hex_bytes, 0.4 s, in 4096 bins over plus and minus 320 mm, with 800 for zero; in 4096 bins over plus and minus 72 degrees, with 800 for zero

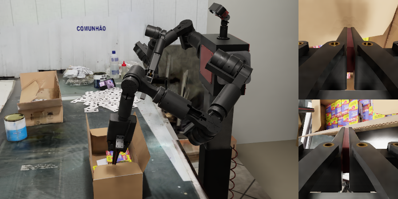R -29 554 1561, -29 70 -65, -14 64 75, 0. L -136 686 1190, -20 94 28, -98 -17 -14, 0. Camera 862, 0 34 94, 100 0 0

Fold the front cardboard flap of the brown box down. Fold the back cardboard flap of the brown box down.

73C88A90D82980E7D4FFF800800800800800800FFF
